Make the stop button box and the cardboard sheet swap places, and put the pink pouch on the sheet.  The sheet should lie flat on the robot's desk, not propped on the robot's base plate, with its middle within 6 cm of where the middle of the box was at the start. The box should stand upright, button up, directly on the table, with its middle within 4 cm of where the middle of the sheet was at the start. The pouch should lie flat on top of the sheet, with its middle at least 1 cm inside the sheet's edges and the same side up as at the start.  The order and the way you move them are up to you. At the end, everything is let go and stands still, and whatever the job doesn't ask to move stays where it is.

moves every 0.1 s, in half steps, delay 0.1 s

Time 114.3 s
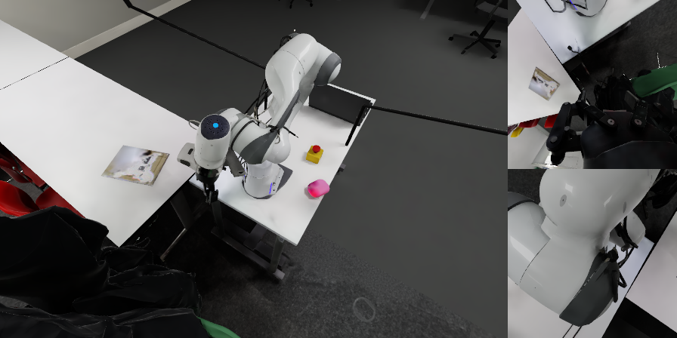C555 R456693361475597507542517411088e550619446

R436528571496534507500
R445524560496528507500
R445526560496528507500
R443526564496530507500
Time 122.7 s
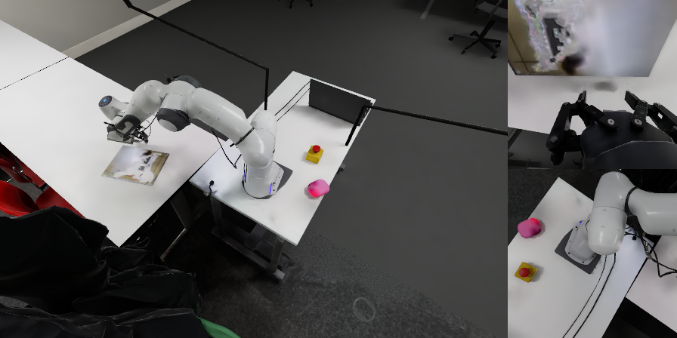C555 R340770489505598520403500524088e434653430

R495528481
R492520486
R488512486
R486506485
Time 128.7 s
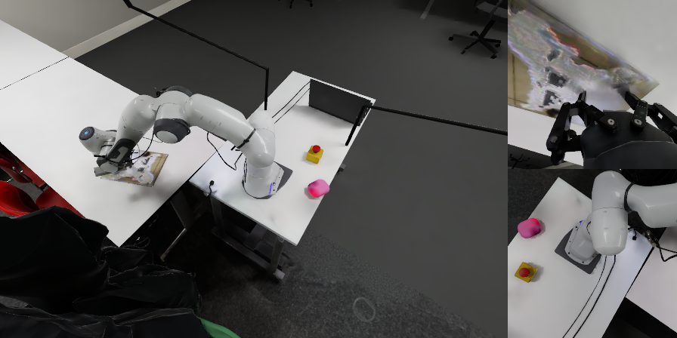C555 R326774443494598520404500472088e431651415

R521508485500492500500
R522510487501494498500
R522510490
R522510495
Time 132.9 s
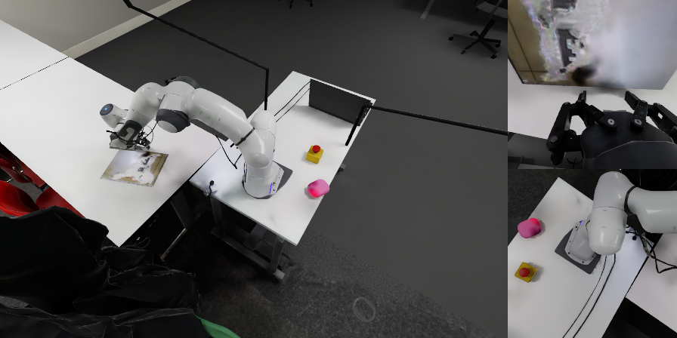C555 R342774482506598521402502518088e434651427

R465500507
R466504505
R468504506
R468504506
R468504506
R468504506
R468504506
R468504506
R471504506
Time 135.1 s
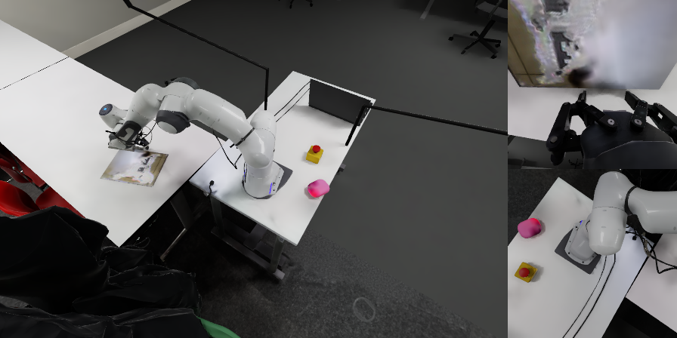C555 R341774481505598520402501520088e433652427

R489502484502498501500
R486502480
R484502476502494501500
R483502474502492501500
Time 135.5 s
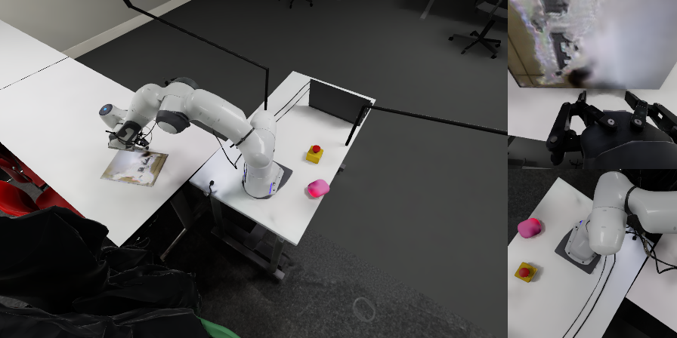C555 R341774481505598520402501520088e433652427

R482502472502492501500
R482502472500490500500
R482502472500490500500
R483502471500488500500
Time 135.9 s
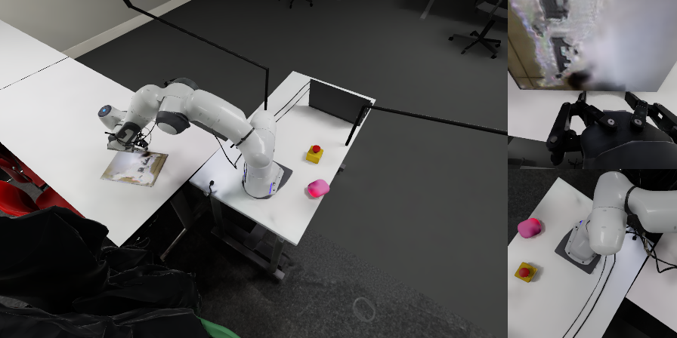C555 R340774479505598521402501519088e433652426

R481502470499488502500
R500500500500500500500
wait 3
R499500497
R499498495
R496498491
R496498488499498502500
R493498484499496502500
R490498482499494502500
R488498477499492502500
R486498473499490502500
R485498470499488502500
R483498466499486502500
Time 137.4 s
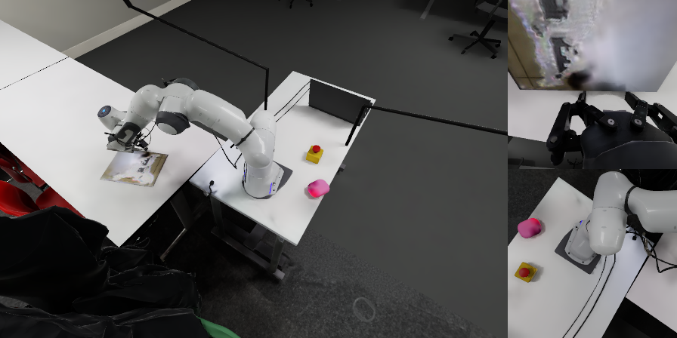C555 R340774479505598521402501518088e433652426

R482498464499486502500
R482498464499486502500
R482498464499486502500
R482498464499484502500
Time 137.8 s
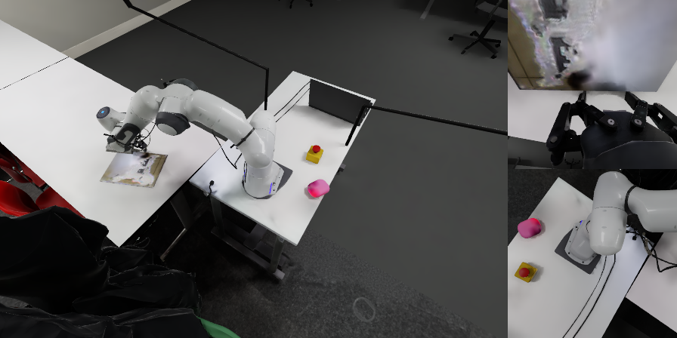C555 R339774477504598521401501516088e433652425

R482498464499484502500
R483498462499484502500
R500500500500500500500
hold
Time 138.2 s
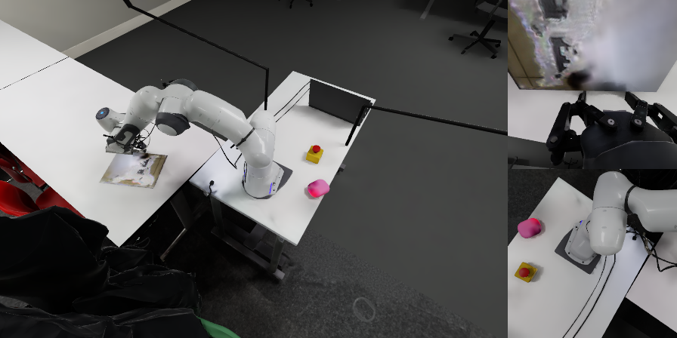C555 R338774476504598521401501514088e433652425

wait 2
R500498500
R500498500499504502500
R499496497
R499496495499502502500
R497496493
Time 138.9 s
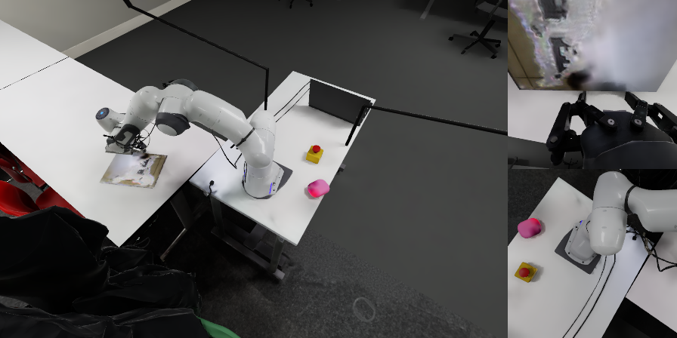C555 R338774475504598521401501514088e433652425

R496496491500498500500
R494496487
R493496484500496500500
R492496483
R491496480500494500500
R490496478500492500500
R488496474500492500500
R487496471500490500500
R487496471500490500500
R487496471500488500500
R487496471500488500500
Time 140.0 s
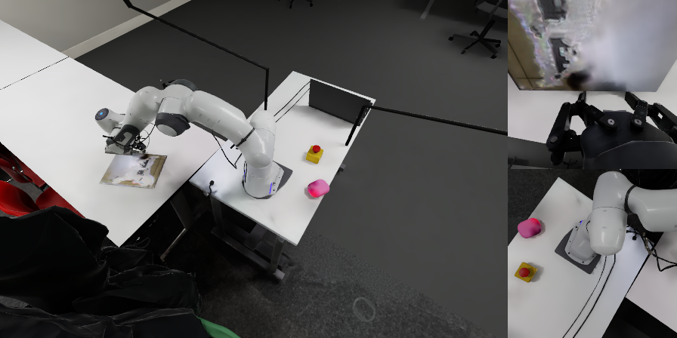C555 R338774474503598521401501513088e432652424

R487496471500488500500
R487496471499488502500
R488496474499490502500
R490496478499490502500
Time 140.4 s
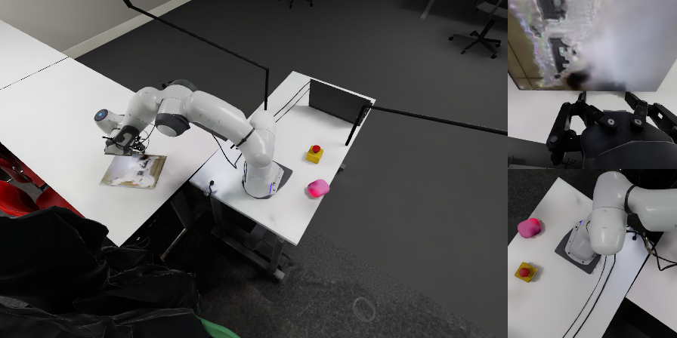C555 R337774473503598521401501511088e432652424

R489496479499492502500
R489496479499492502500
R491496480499492502500
R491496480499492502500
R491496480499492502500
R491496480499492502500
R491496480499492502500
R491496480499492502500
R489496479499492502500
R491496480499492502500
R491496480499492502500
R495496490499494502500
R497496498499498502500
R500496504
R502496508499500502500
R503486511
R502474515
R502474515
R502474513
R501474510
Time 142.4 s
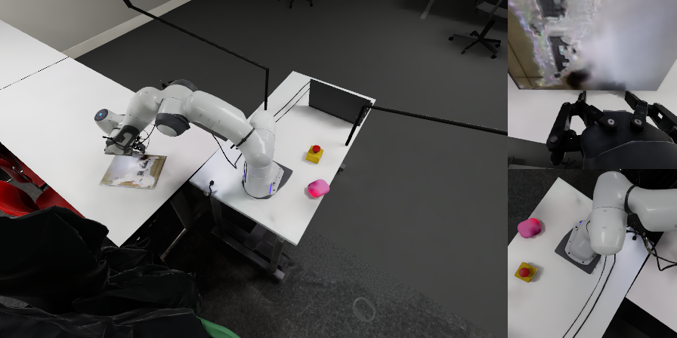C555 R337774474503598521401501512088e432652424

R500474507
R499474506
R499474506
R499474506
R496474502
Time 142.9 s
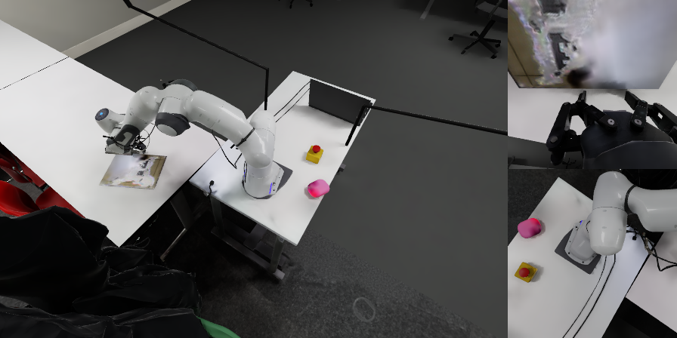C555 R338774475503598521401501512088e433651424

R494476499
R494482494
R497490493
R500498493
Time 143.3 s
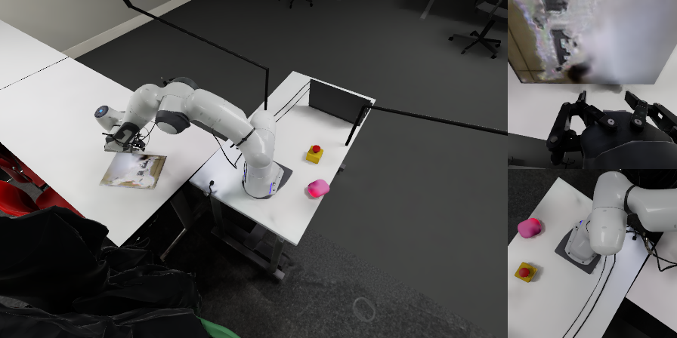C555 R337771475502598521401500511088e433650425

R500504496
R499504497
hold
hold
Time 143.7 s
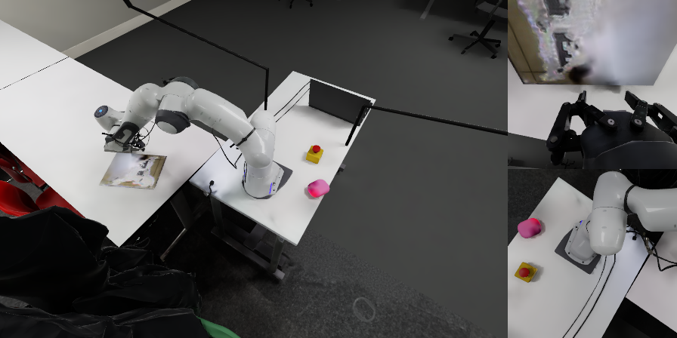C555 R338771474502598520401500511088e433649425

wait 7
R496504502
R496508502
R496512502
R495514501
R495518501
R493518500
R492518502
R489518503502500501500
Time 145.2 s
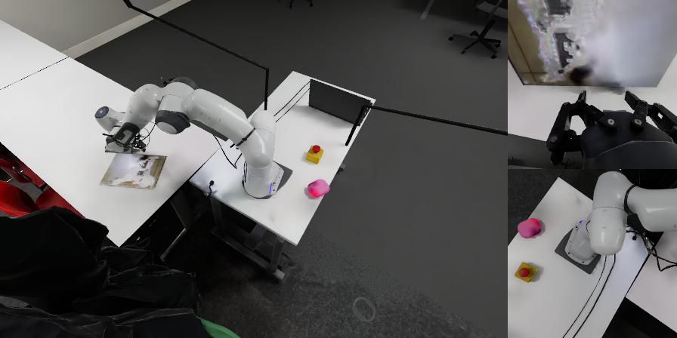C555 R338772474503598520401501511088e433650425

R487514502
R486512503
R486510503
R486508503
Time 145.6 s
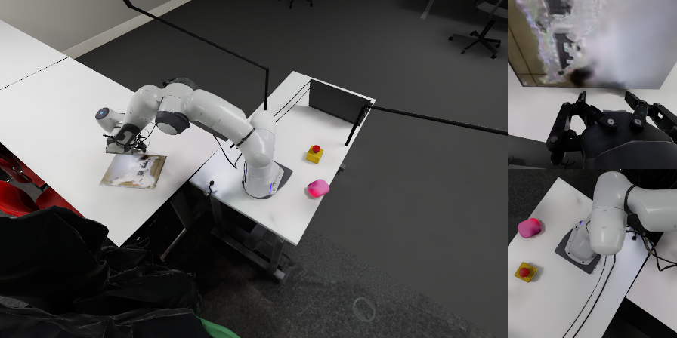C555 R339774474504598520401501511088e433651425

R485506505
R488506504
R491506504
R493504503
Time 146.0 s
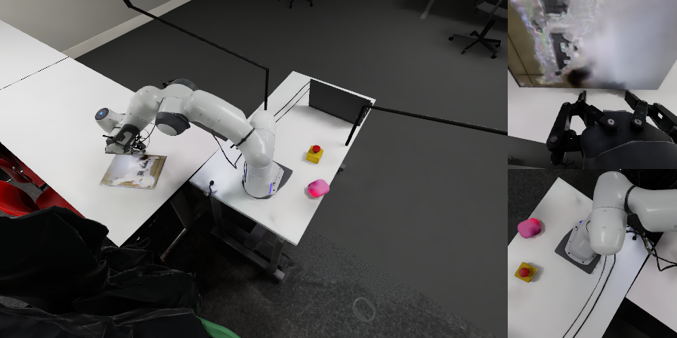C555 R337774474503598520401501510088e433652425

R498502503
hold
hold
hold
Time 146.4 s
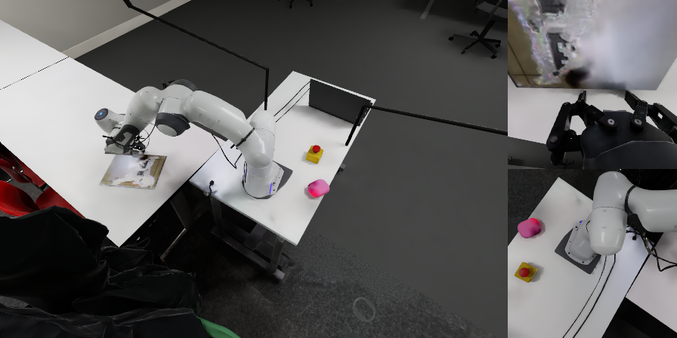C555 R337774474503598521401501510088e432652425

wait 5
R501502498
R499502495
R499502490
R497502486
R496502484500498500500
R494502480
R493502477500494500500
R492502474500494500500
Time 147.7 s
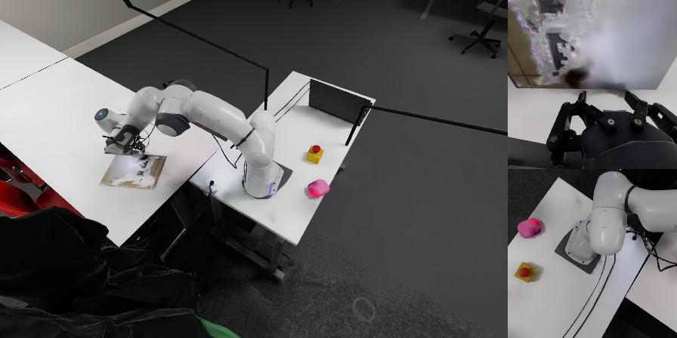C555 R337774474503598521401500511088e432652425

R491502473500492500500
R492502474500492500500
R493502473500492500500
R492502471500490500500
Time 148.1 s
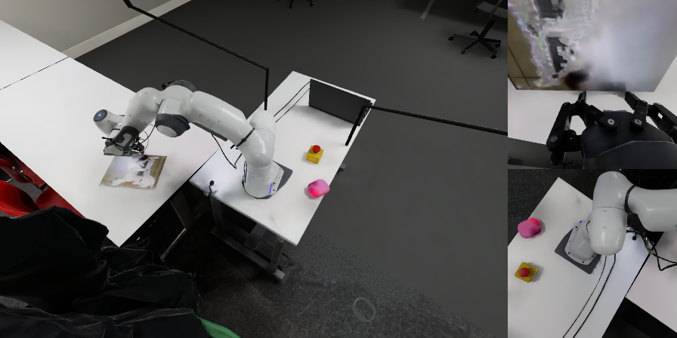C555 R336774472502598521400500509088e432652424

R493502470501490498500
R494502468499488497500
R494502468498488499500
R494502468498488499500
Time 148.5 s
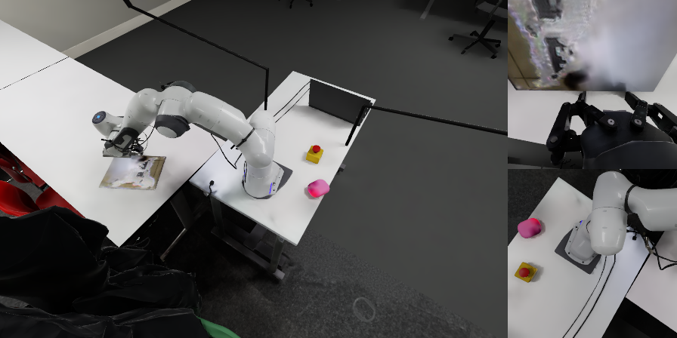C555 R335774470502598522400500507088e432652423

R494502468498486499500
R493502465498486499500
R494502464498486499500
R495502462498486499500
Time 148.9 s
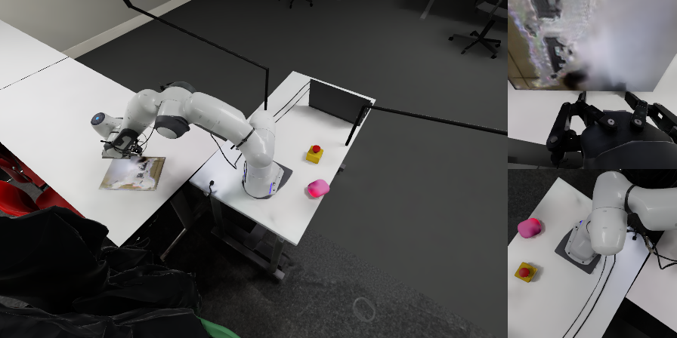C555 R334774468501597522400500504088e432652422

R496502460498486499500
R496504460497484498500
R499504460497484498500
R499504460497484498500
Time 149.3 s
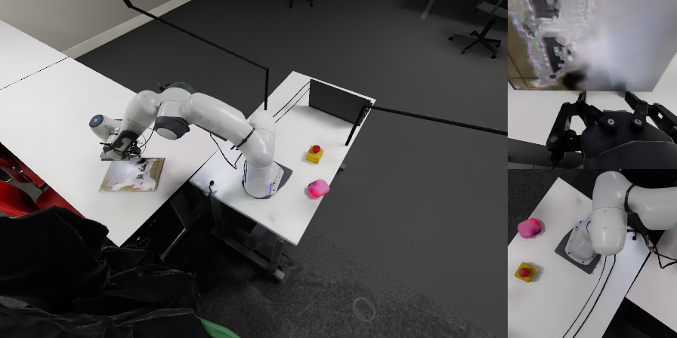C555 R332774465500597523400500500088e432653421

R500504458497484498500
R499504455497484498500
R500502453497484498500
R502502454497486498500
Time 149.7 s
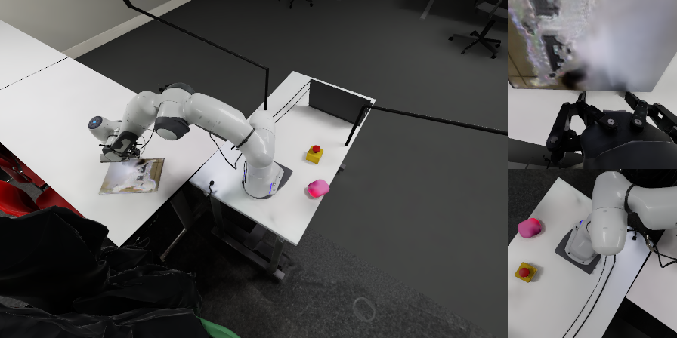C555 R331774463499597523400500496088e432653420

R503502453497486498500
R505502454497484498500
R505504454497484498500
R506504455497484498500
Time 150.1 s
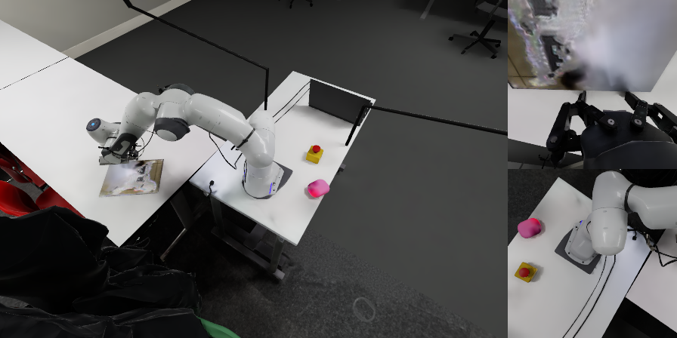C555 R330774460498597523400500492088e431653419

R509504454497486498500
R510504452497486498500
R511504451497484498500
R512504449497484498500
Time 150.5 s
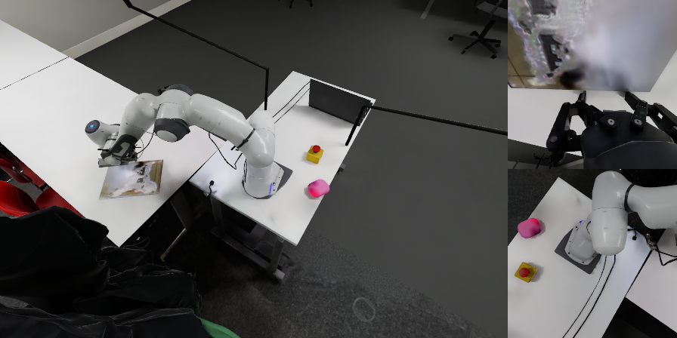C555 R329774457497597523401500487088e431652418

R515504448495484497500
R515504448495486497500
R518504448495486497500
R518504448495486497500
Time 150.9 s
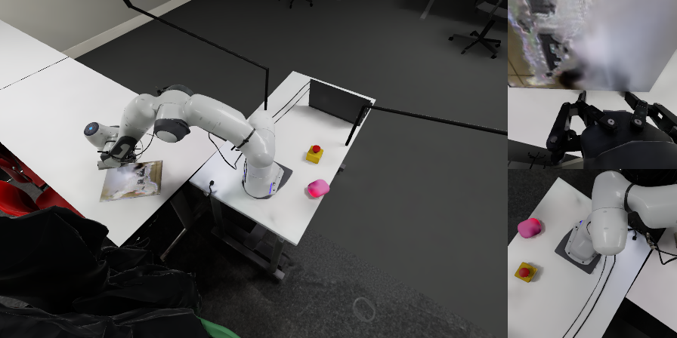C555 R328774454496597523401500483088e431652417

R518504448495484497500
R518504448495484497500
R519504449495484497500
R520504447495486497500
